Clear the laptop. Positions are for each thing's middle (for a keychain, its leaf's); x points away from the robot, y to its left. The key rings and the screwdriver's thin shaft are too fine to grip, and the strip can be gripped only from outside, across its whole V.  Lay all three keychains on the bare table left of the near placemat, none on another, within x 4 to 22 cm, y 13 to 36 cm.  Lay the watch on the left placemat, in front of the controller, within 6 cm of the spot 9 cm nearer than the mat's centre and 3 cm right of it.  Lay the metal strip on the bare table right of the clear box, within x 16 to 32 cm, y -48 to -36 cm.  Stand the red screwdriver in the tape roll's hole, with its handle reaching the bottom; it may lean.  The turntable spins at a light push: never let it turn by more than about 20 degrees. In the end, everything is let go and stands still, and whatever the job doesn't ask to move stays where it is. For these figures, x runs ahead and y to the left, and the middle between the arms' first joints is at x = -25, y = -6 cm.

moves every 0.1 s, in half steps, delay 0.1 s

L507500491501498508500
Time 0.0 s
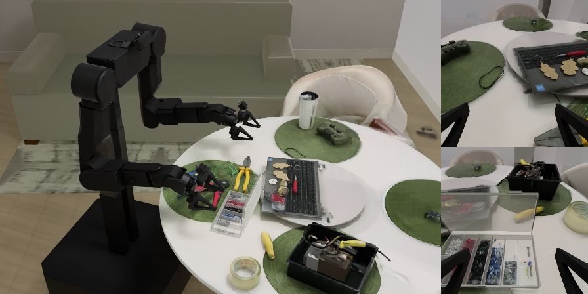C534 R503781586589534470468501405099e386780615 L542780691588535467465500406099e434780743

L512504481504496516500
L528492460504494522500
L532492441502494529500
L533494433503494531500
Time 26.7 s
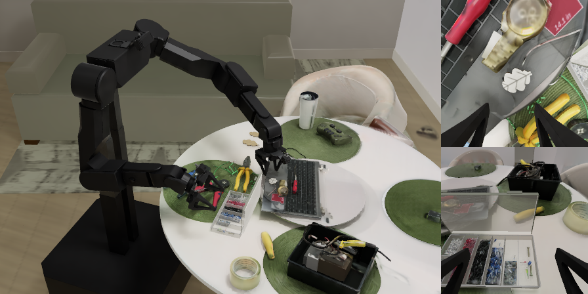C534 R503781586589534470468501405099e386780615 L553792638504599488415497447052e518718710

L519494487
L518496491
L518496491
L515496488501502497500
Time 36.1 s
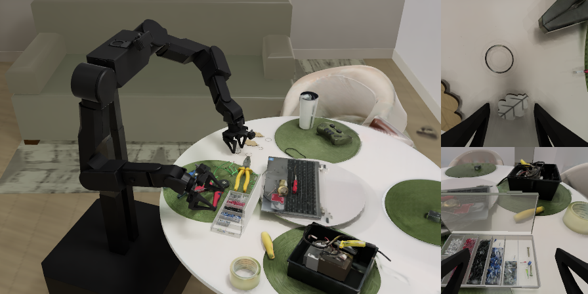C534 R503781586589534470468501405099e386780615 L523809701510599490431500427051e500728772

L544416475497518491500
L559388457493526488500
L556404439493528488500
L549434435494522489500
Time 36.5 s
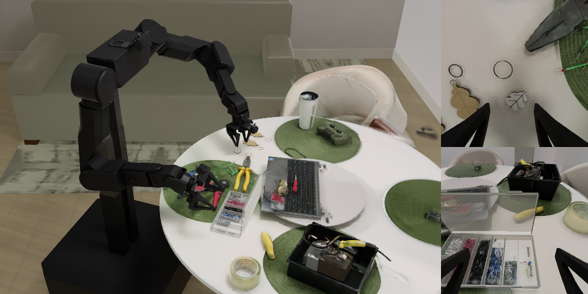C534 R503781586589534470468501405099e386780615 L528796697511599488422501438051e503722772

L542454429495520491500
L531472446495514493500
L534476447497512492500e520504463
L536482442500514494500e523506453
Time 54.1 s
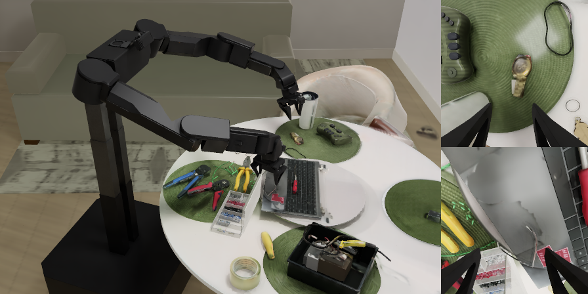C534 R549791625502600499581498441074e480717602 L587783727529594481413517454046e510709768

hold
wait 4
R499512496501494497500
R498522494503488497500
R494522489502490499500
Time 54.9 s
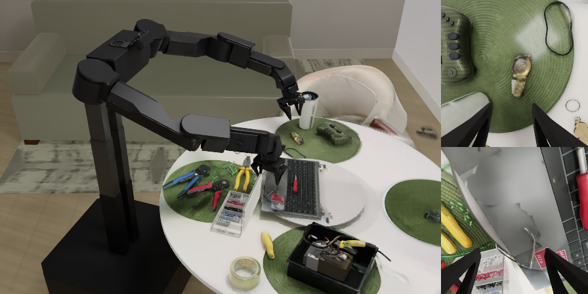C534 R550792625504600500583497445074e481717603 L587783727529594481413517454046e510709768

R495520487
R498516494
R497516497
R497516499499500498500
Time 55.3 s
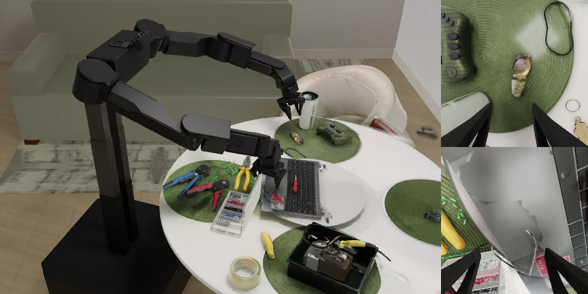C534 R549795624504600500585496447074e481717604 L587783727529594481413517454046e510709768

R497518497
R497514499
R497514497
R499514498
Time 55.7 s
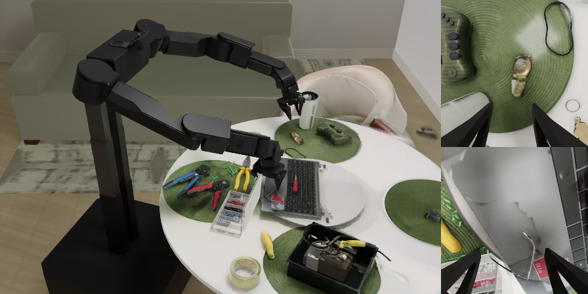C534 R550797623506600500585495448074e481716605 L587783727529594481413517454046e510709768

R497510499
R499504498
hold
hold
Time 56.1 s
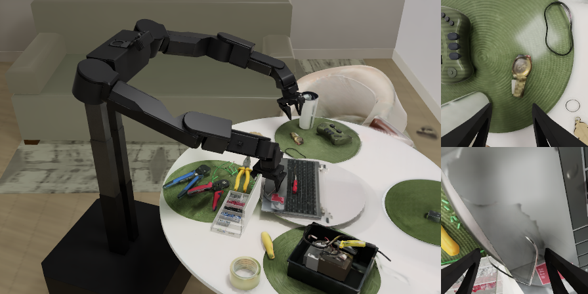C534 R550798623505600500585496448074e482716607 L587783727529594481413517454046e510709768

hold
hold
R496504501e495506491
R494506502e495508491
R493508505
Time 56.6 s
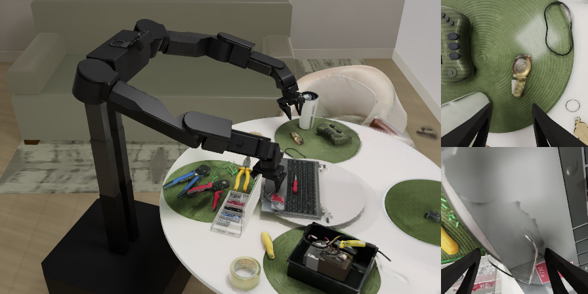C534 R550798623505600498585495448074e482716607 L587783727529594481413517454046e510709768

R492508507
R492510501
R491512499
R491512499
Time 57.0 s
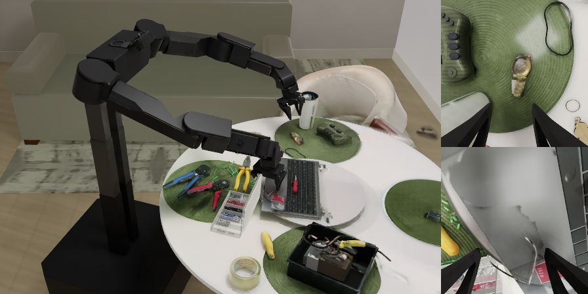C534 R550798624506600498585494448074e482716607 L587783727529594481413517454046e510709768

R491510499
R491510499
R494508500
R496506500
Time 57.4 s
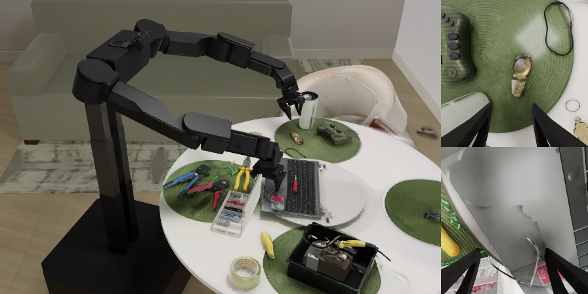C534 R550798624505600499585495448074e482717606 L587783727529594481413517454046e510709768

R496506500
R496506500
R496506500
R496506500
R496506500
R496506500
R498502501
R500498500
R501498502501502502495
R501498502501502502495
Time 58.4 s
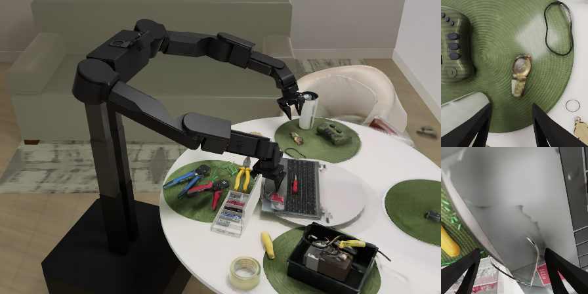C534 R550798624506600500585495448074e482717606 L587783727529594481413517454046e510709768

R500498500501502502491
R500498496498502501491
R502498499498502501491
R501498504500500500491
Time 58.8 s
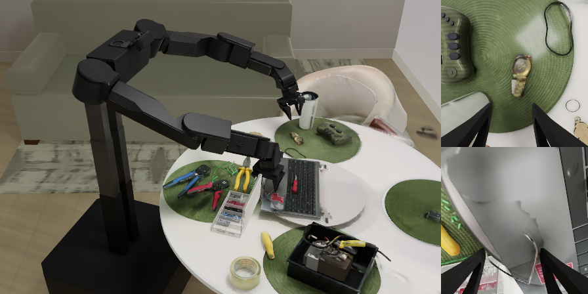C534 R550798623505600499585495447062e482717606 L587783727529594481413517454046e510709768

R501498502500500500491
R500500500500500500491
R501500502500500500491
R501500504500500500495
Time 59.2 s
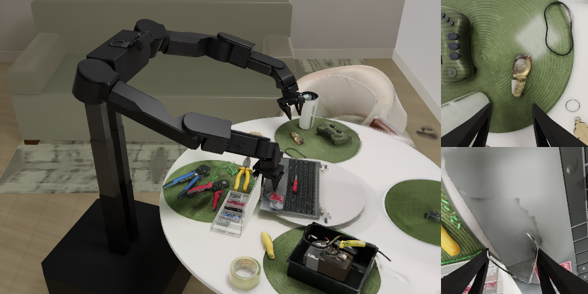C534 R550798623505600499585495447054e482717606 L587783727529594481413517454046e510709768

R501500502500500500495
R512482498499500496495
R526464495497500492506
R544422499495500487500
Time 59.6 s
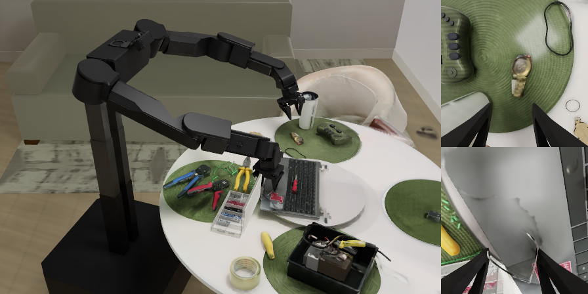C534 R550798623505600499585495447053e482716606 L587783727529594481413517454046e510709768

R560384495494504483500
R563350498501514485500
R549346493503526490500
R512380464505530492500
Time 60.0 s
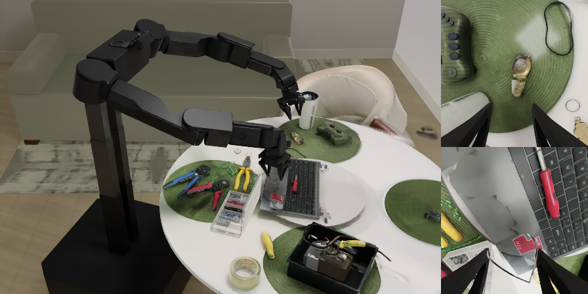C534 R556781621507600495579491439053e481711601 L587783727529594481413517454046e510709768

R484408438506530493500
R466446425504522494500
R465470440504516494500
R467478461505512496500
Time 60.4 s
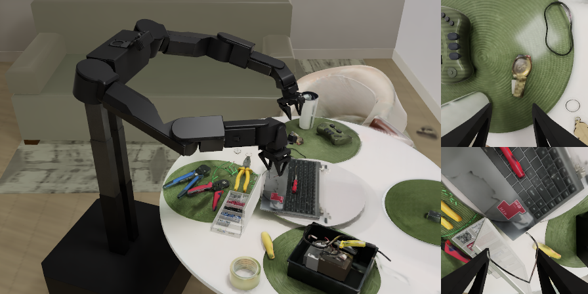C534 R551768606507600495563492423053e474711585 L587783727529594481413517454046e510709768

R486476484502504495500e479478461
R482474479502506493500e478468457
R469474450492512496500
R457474441499516496500
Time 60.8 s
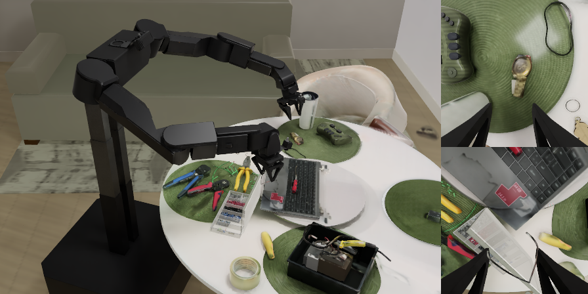C534 R545769600506600497556494417053e468711576 L587783727529594481413517454046e510709768

R474480465500510496500
R470488481503506497500e471476462
R461486480503512497500e464468456
R447484454492512496500
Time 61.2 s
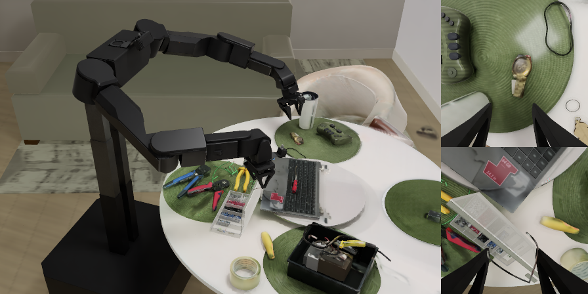C534 R536769592505600499546497411053e460711567 L587783727529594481413517454046e510709768

R467480463499508496500
R469486479501506497500
R460492485503512497500e465470468
R445492471503512497500e452462456
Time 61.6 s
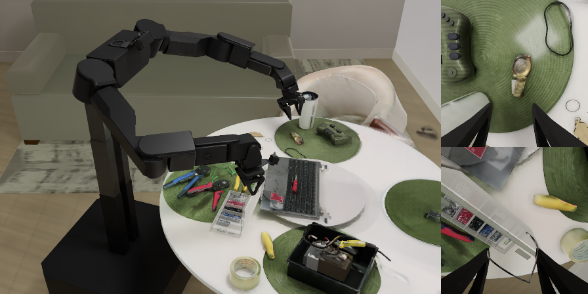C534 R528769585505600499536497407053e452709559 L587783727529594481413517454046e510709768

R458486456491508499500
R471484468499510496500
R469490479500510496500
R454496468503514497500e457470471
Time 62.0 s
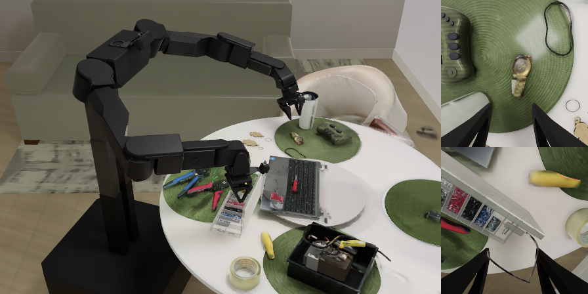C534 R519770577504600498527497404053e444705553 L587783727529594481413517454046e510709768

R462500467502512499500e468464478
R470506460494510500500
R484506468500512496500
R473518461502516499500
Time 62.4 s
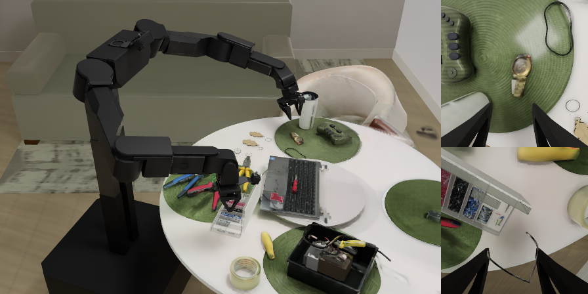C534 R511774570503600499517498401053e437703549 L587783727529594481413517454046e510709768

R475514462500514500500
R484524468500514500500
R493532464501516497500e497498499
R485546454502520499500e497504499
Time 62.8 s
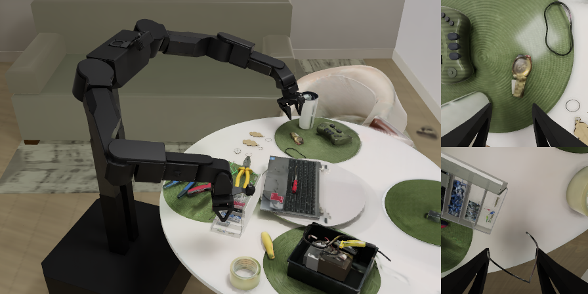C534 R506780564503600501507500400053e433704547 L587783727529594481413517454046e510709768

R487530458497514503500
R492534467498510501500
R500548477
R494564479498504501500
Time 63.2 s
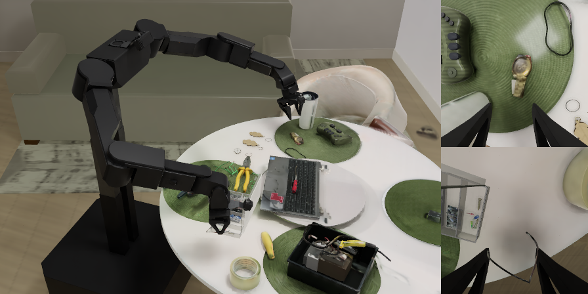C534 R504789557503600501499501400053e433706548 L587783727529594481413517454046e510709768

R497544486
R508532499
R515526501
R513528501
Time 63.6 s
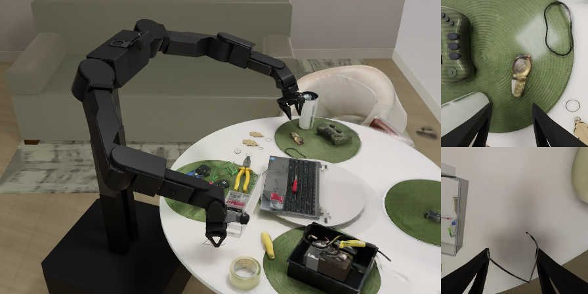C534 R502799555502600501496501400053e433711549 L587783727529594481413517454046e510709768

R506528500
R510520498
R512512498
R513508500
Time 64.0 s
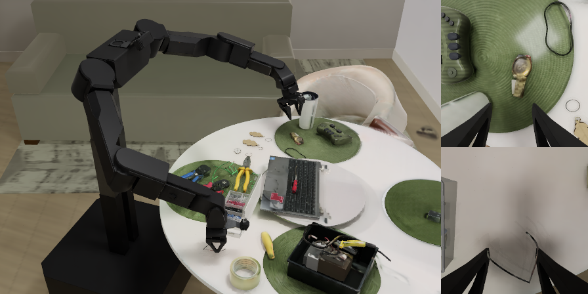C534 R502805555502600501496501400053e435714551 L587783727529594481413517454046e510709768

R511508500
R511508500
R511506500
R513502500
